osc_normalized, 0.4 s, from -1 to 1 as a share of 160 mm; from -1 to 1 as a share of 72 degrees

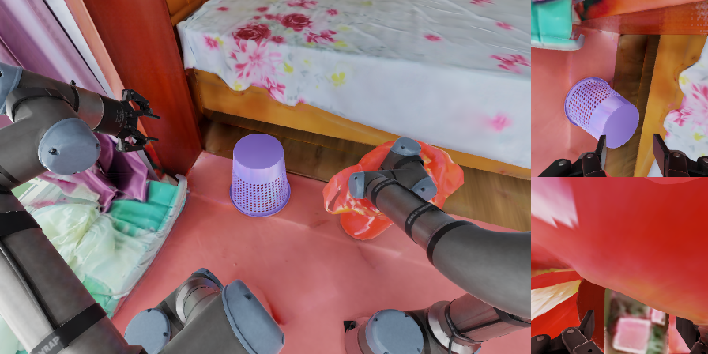R 426 -368 94, -10 13 -99, 65 76 4, 88. L 415 292 515, 56 -35 -75, 77 -12 63, 53. Camera -99 6 969, 62 1 -79, 0 -100 -1

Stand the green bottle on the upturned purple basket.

[-0.002, -0.001, -0.003, 0.000, 0.000, 0.000, -0.91, 0.000, 0.000, 0.000, 0.000, 0.000, 0.000, -0.20]
